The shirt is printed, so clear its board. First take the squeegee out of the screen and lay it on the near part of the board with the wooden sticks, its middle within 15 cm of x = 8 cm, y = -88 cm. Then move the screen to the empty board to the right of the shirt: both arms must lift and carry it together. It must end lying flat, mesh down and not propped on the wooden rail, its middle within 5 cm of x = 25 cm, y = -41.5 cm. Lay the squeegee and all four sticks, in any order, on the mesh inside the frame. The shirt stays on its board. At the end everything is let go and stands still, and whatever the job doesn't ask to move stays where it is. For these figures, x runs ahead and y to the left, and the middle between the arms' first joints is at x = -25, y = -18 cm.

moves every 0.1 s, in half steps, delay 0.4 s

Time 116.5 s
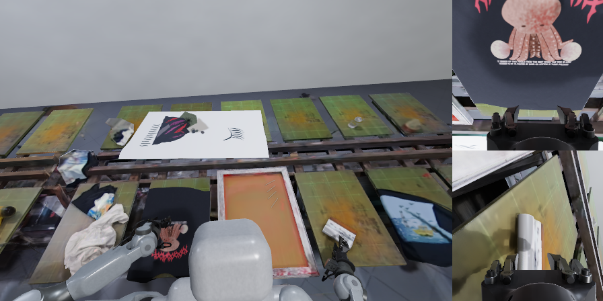C545 R640781369529551581532415542049e600722218 L413758388499573569400501497063e354694272

R500504502
R498504500
R498504500
R500504498
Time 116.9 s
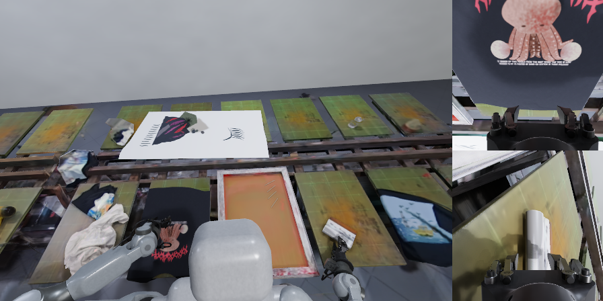C545 R642787371529551581532415542049e602725221 L413758388499573569400501497063e354694272

R500504498
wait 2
R509500511500502500500
R519496523
R524500530
R524502528
R513506513
R502510500
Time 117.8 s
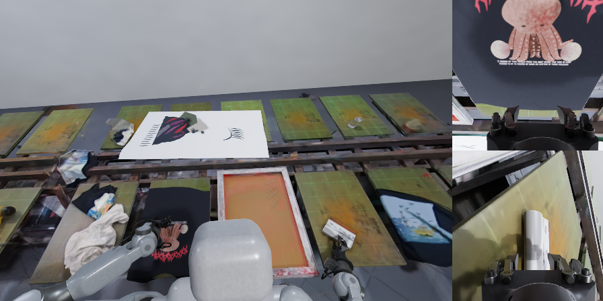C545 R642787372530551581532415542049e603725222 L413758388499573569400501497063e354694272

R498514494500502500484
R496518492500502502484
R498516492498502502460
R500508494498502502464
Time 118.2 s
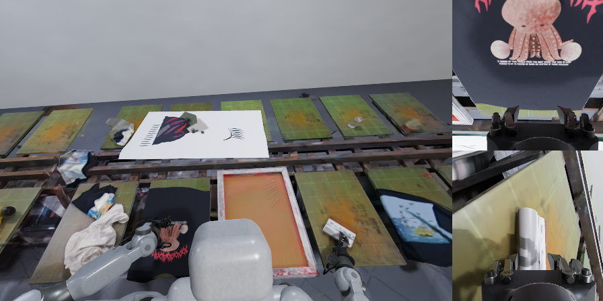C545 R646787377530551581532415542049e606727226 L413758388499573569400501497063e354694272

R500504496500500500469
R500502496500500500469
R502488496500500500469
R502474496
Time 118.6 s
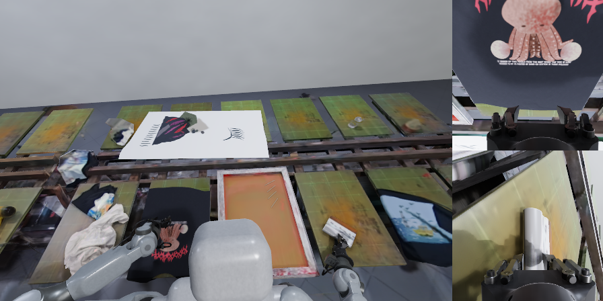C545 R645789376530551581533415541032e606728226 L413758388499573569400501497063e354694272

R502442498
R502412502
R504430504
R504466502
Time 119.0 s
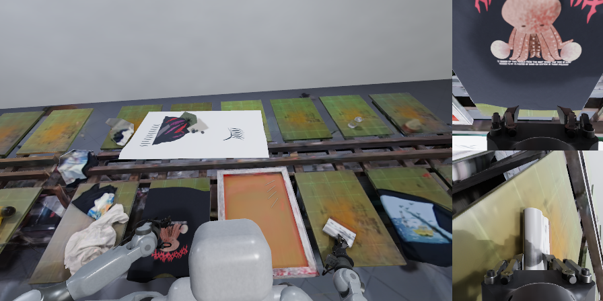C545 R645788376530551580533415542032e606727226 L413758388499573569400501497063e354694272

R502490500
R502490502
R502490502
R502492502
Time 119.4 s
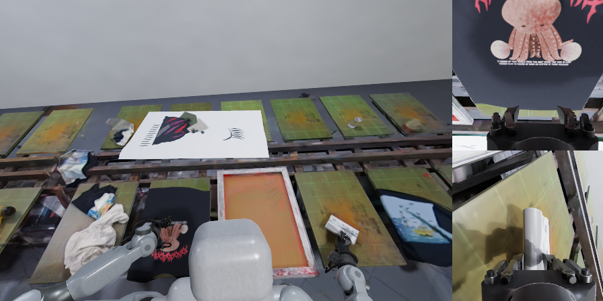C545 R645778376530552580533415542032e605724224 L413758388499573569400501497063e354694272

R502494500
hold
hold
hold
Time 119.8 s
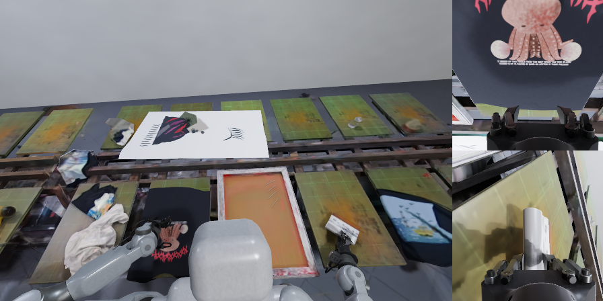C545 R645778376530551581533415542032e605724224 L413758388499573569400501497063e354694272

hold
R482488503500494500490
R464474504500486500490
R419462507500470500490
R391458507498458500490
R371472508498452500490
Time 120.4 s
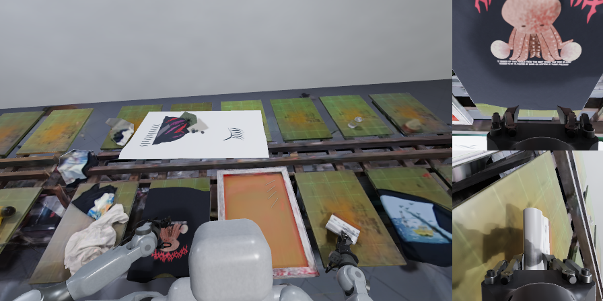C545 R645777376530551581532415542032e605723223 L413758388499573569400501497063e354694272

R371488508500450498490
R365502508498450500490
R365504510498450500490
R361504512498448500490
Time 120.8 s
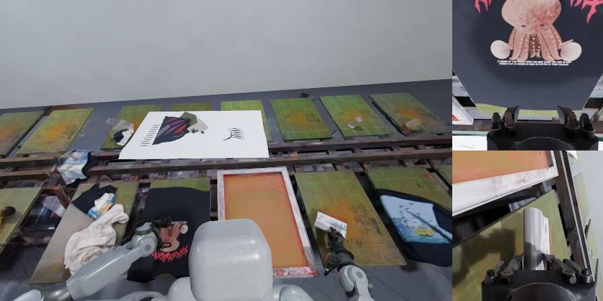C545 R626769378509551586522415548032e605718221 L413758388499573569400501497063e354694272

R361504512500448500490
R361506512500446500490
R361510512500446500490
R369532512500448500490
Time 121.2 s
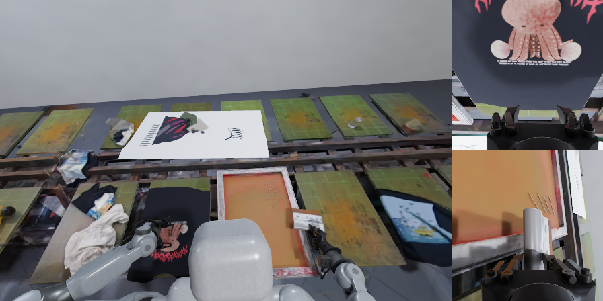C545 R599768380479551583504415553032e609714224 L413758388499573569400501497063e354694272

R375554510500450500490
R405572508498462498490
R430574506498472498490
R458558503498482500490
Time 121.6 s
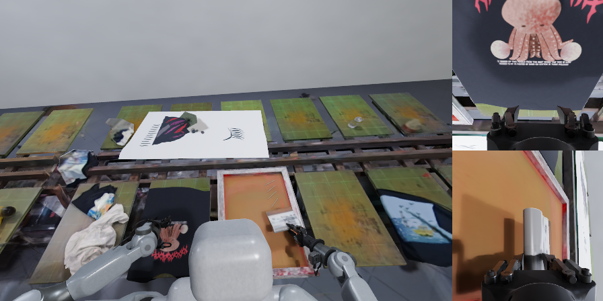C545 R570770382450550570484415550031e619712237 L413758388499573569400501497063e354694272

R476540503498488500490
R490526501
R496524500
R500514500
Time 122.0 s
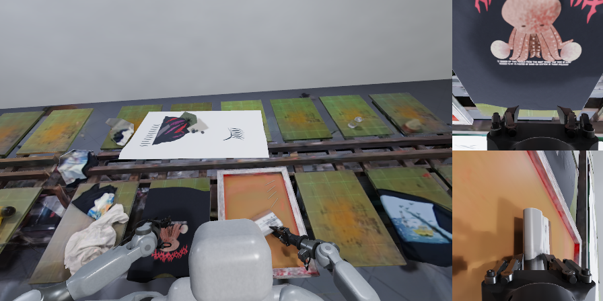C545 R553782383435551556473415545031e629712255 L413758388499573569400501497063e354694272

R502506502
R502506500
R502506500
R502506500
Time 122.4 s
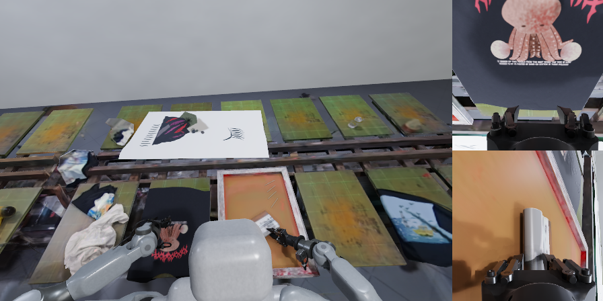C545 R550787383432551554471415544031e631711262 L413758388499573569400501497063e354694272

R502504500
R504504500
R504504500
R502504500
R502504498
R502504498
R502504498
R502504498
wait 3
R500498502500500500514
R498492504500500500509
R496486506500500500517
R496486506500500498512
R505482490500500500508
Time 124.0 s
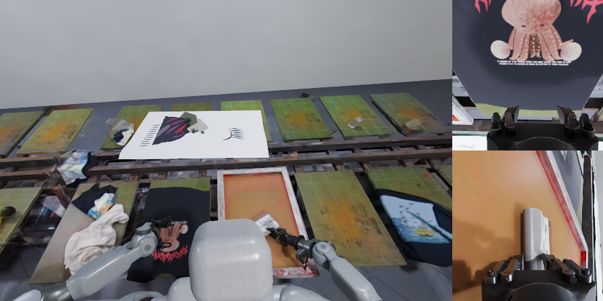C545 R550787384432551553471415544032e631711262 L413758388499573569400501497063e354694272

R516478471
R520448465
R518418469
R513390477506502502521
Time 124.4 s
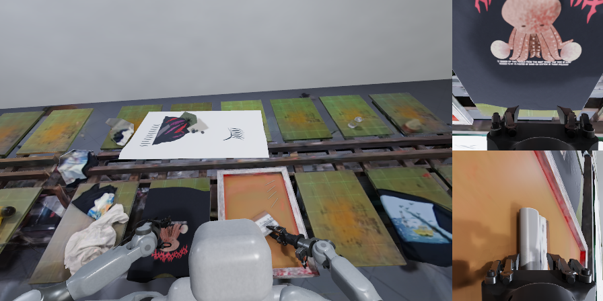C545 R550786384433552553470416544047e630711261 L413758388499573569400501497063e354694272

R513380477504502502521e476468438
R509392481504500502534e483464455
R507418482504498498523
R501454490504498500514
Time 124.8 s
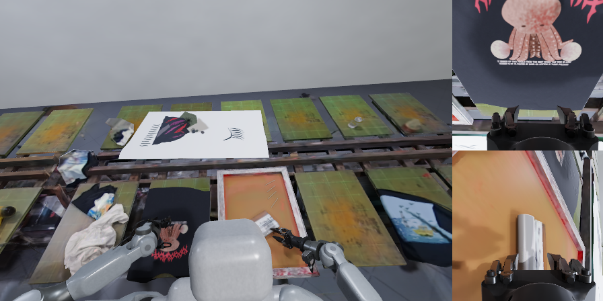C545 R555777377433553552470416546051e627711249 L413758388499573569400501497063e354694272

R496476498
R492488500
R492488502
R492488502
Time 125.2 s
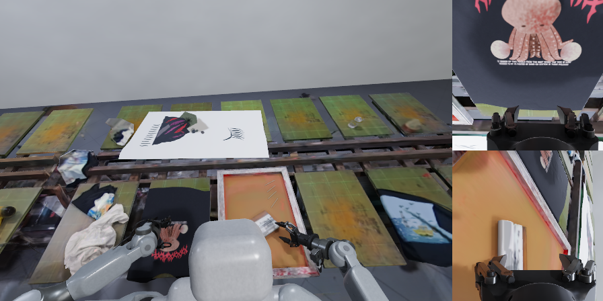C545 R558760373434552553471416546087e623706241 L413758388499573569400501497063e354694272

R492488502
R492492500
R494494500
R496496500
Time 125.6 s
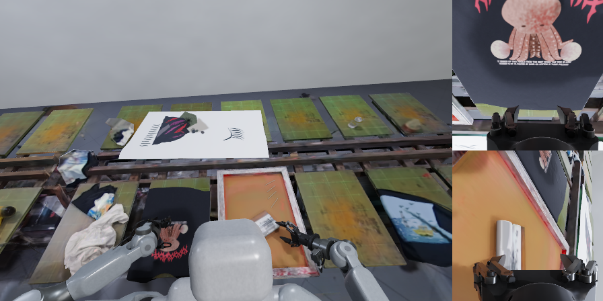C545 R558759373433552554471416545088e623706240 L413758388499573569400501497063e354694272

hold
hold
hold
hold
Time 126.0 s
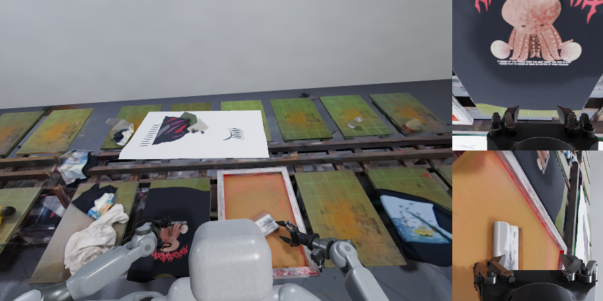C545 R557758373433551554471415544088e623706240 L413758388499573569400501497063e354694272

hold
hold
hold
hold
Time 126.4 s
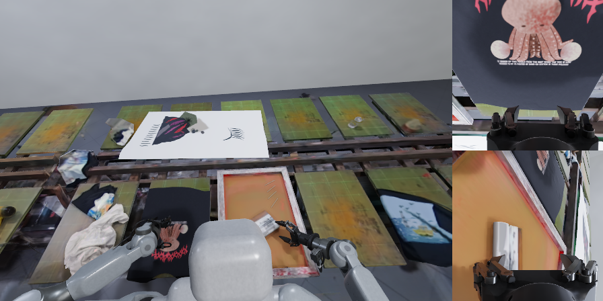C545 R557758373433551554471415544088e623706240 L413758388499573569400501497063e354694272

hold
hold
hold
hold
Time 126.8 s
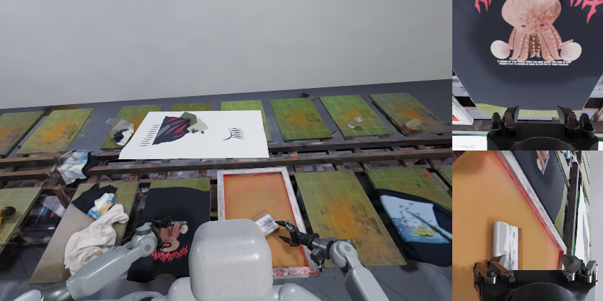C545 R557758373433551554471415544088e623706240 L413758388499573569400501497063e354694272

hold
hold
hold
hold
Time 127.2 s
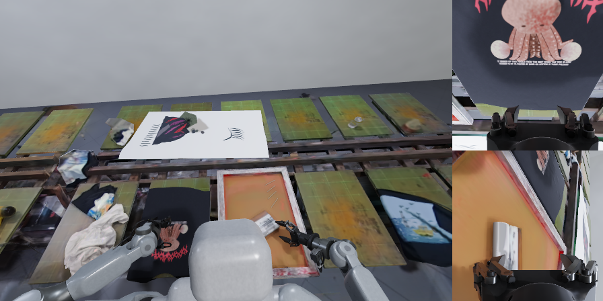C545 R557758373433551554471415544088e623706240 L413758388499573569400501497063e354694272

done
